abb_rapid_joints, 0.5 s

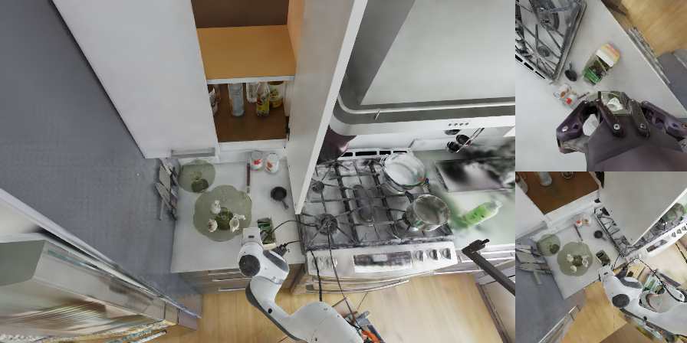R joints 2 -21 8 -139 -30 141 12, 536 38 222, 46 -30 -84, -19 89 -42, 46. Camera 170 222 1407, 48 -26 -84, -48 -88 0
MoveAbsJ [2.1,-20.8,8.0,-138.6,-30.1,140.8,12.3], vmax, fine, tool0;
g_MoveTo 45.5;

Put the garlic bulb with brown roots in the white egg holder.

MoveAbsJ [0.9,-8.4,15.1,-125.9,-33.9,136.5,32.8], vmax, fine, tool0;
g_MoveTo 53.3;
